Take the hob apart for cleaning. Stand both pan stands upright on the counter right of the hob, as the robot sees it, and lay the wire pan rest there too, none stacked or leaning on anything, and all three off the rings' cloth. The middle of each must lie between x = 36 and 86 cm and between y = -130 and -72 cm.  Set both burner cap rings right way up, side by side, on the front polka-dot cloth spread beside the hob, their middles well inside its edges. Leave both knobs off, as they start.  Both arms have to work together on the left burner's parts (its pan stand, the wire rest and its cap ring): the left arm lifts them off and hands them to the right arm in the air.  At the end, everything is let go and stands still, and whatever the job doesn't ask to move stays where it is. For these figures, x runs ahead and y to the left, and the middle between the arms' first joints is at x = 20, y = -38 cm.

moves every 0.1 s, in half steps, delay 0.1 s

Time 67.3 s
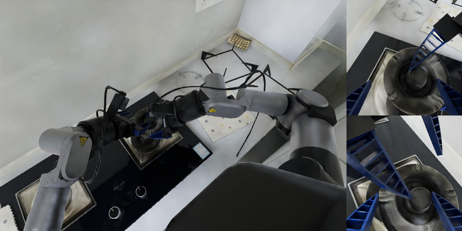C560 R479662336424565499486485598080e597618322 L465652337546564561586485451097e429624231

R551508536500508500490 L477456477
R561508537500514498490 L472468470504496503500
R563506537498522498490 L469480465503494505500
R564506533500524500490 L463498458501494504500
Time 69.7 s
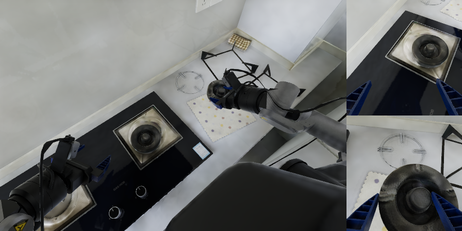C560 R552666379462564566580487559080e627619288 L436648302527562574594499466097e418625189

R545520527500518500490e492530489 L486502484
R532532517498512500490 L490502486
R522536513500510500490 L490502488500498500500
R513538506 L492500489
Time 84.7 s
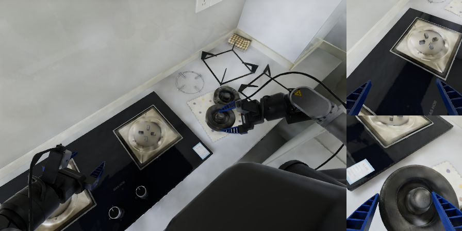C560 R551674345424564508500487599080e631614281 L432649297525562575595500468097e418625183

R497522506
R497520506
R495510505
R495508505
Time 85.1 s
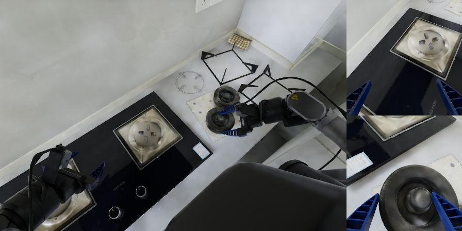C560 R551679345424564508500487599080e630617280 L432649297525562575595500468097e418625183

R495508505
R497506506
R495506505
R495508505
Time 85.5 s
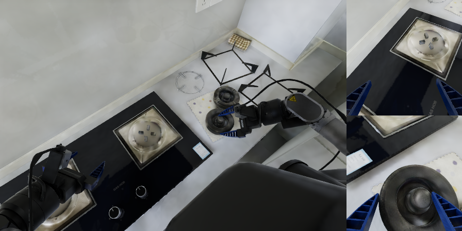C560 R551682345424564509500487599080e630618280 L432649297525562575595500468097e418625183

R495504505
R495504505
R495506505
R495502505
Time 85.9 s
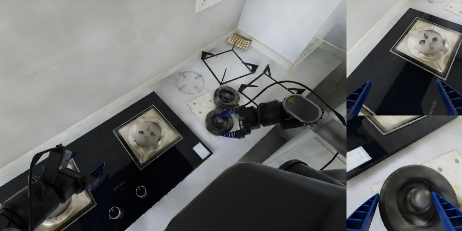C560 R551683346424564509500487599080e630619281 L432649297525562575595500468097e418625183

R497498506
R497498504
R497498504
R497498504
R497498504
R498498502
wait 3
R500498502500500500518
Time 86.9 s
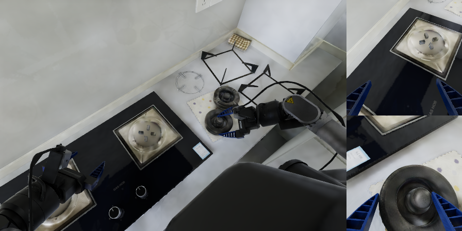C560 R551683346424564509500487599081e629620281 L432649297525562575595500468097e418625183

R500498502500500500518
R500498500500500500516
hold
hold
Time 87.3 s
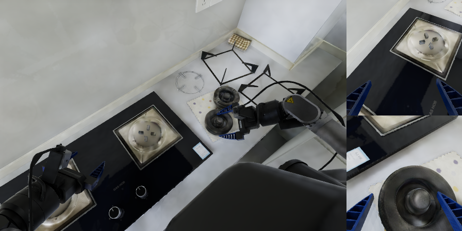C560 R551683346424564509500486599097e630620281 L432649297525562575595500468097e418625183

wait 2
R502492500
R502484500
R502474500
R502468500
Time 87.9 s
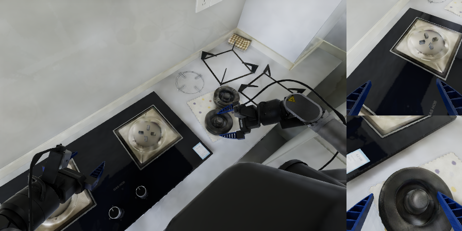C560 R551680346424564509501487599097e630618281 L432649297525562575595500468097e418625183

R499462504
R497460506
R493464509
R491468509
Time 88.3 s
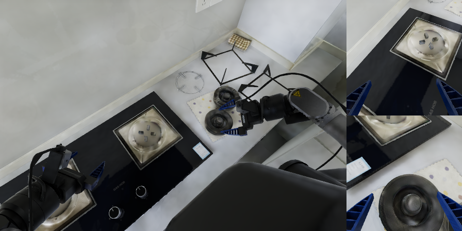C560 R550672348424564509501487599097e631615282 L432649297525562575595500468097e418625183

R489472508
R491476509
R491478509
R491478509
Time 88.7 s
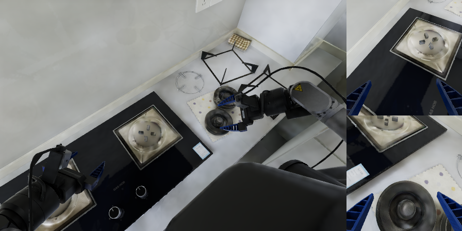C560 R549668349424564509501487599097e631612284 L432649297525562575595500468097e418625183

R491482507
R491484505
R491484505
R493486505
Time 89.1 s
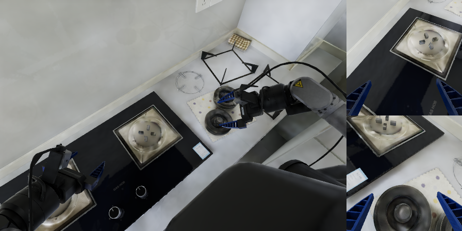C560 R547664351424564509501487599097e631611286 L432649297525562575595500468097e418625183

R495492503
R498496502
hold
hold
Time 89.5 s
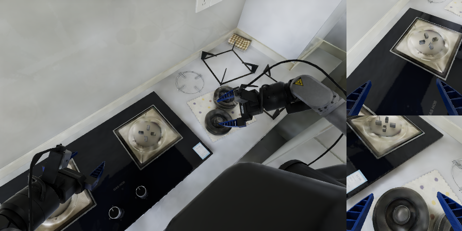C560 R547663351424564509501487599097e631611286 L432649297525562575595500468097e418625183

hold
hold
hold
hold
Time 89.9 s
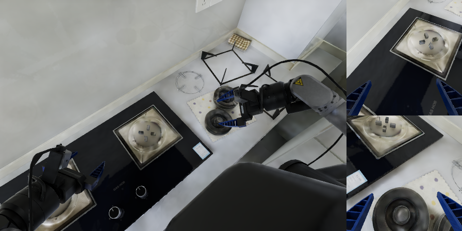C560 R547663351424564509500486599097e631611286 L432649297525562575595500468097e418625183

hold
hold
hold
hold
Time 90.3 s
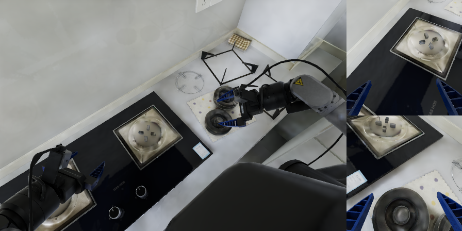C560 R547663351424564509501486599097e631611286 L432649297525562575595500468097e418625183

hold
hold
hold
hold
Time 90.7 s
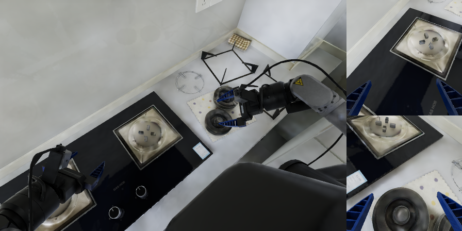C560 R547663351424564509501486599097e631611286 L432649297525562575595500468097e418625183

done
